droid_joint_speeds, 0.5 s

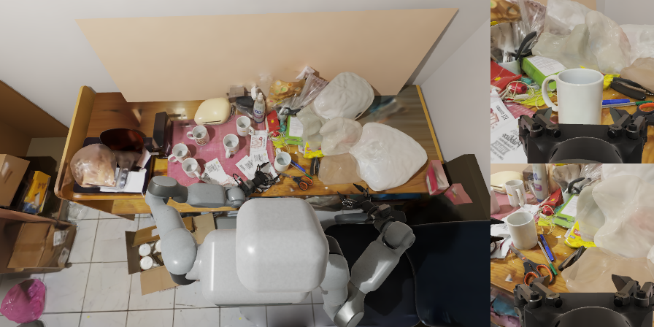R joints 84 -73 -86 116 3 -28 -80, 300 -448 176, 74 32 -59, 41 -91 2, 89. L joints 3 -61 87 -94 -59 -19 -33, 450 -130 67, 63 -73 -26, -76 -65 0, 88. Camera 14 16 1320, 35 1 -94, -2 -100 -2

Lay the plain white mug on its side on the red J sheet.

[0.00, 0.00, 0.00, 0.00, 0.00, 0.00, 0.00, 0.00, 0.01, -0.15, -0.05, 0.19, -0.08, 0.01, 0.07, 0.00]
